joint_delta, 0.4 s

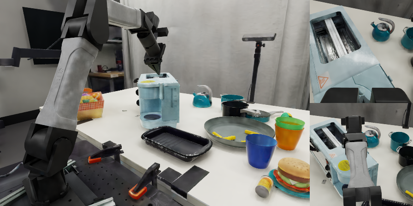R joints 19 121 119 -39 0 0, 527 182 244, 71 25 -66, 33 -94 0, 0. Camera -64 -386 327, 68 69 -26, 70 -71 -4

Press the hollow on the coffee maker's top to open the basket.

R504527483548501503500
